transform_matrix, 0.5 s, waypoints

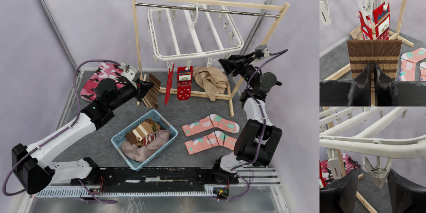R 406 -306 407, 71 62 33, 67 -74 -5, 42. L 288 22 365, 63 -77 5, -77 -63 1, 2. Camera -193 1 891, 57 -2 -82, -1 -100 2
right matrix: -0.216 0.666 0.714 0.406 -0.251 -0.745 0.619 -0.306 0.944 -0.045 0.328 0.407; gripper: 0.042
left matrix: -0.027 -0.773 0.634 0.288 0.042 -0.635 -0.772 0.022 0.999 0.006 0.049 0.365; gripper: 0.002

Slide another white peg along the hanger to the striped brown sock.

right matrix: -0.274 0.642 0.716 0.398 -0.252 -0.766 0.591 -0.315 0.928 -0.019 0.372 0.414; gripper: 0.044
left matrix: -0.027 -0.773 0.634 0.288 0.044 -0.635 -0.772 0.022 0.999 0.007 0.051 0.365; gripper: 0.000
